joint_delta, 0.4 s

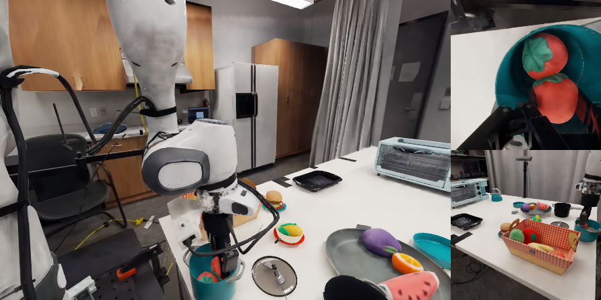R joints -1 12 -1 -167 16 179 -4, 322 -32 58, 0 0 -100, 24 97 0, 44. Camera 120 -323 440, 60 76 -26, 78 -63 -3

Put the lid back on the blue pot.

R592420386482421437562507
